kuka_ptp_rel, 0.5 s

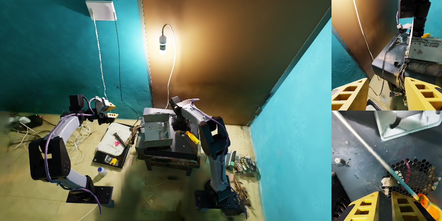R joints 26 123 92 -58 0 26, 364 -129 20, 0 0 -100, 0 -100 0, 13. L joints 9 91 58 -19 65 52, 372 222 184, 42 -85 -33, -91 -42 -6, 45. Camera -128 -43 961, 56 0 -83, 3 -100 2

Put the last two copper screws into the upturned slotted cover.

R: PTP_REL {A1 0.01, A2 0.00, A3 -0.07, A4 0.07, A5 0.03, A6 0.01}
R: GRIP(12.6)
L: GRIP(45.1)
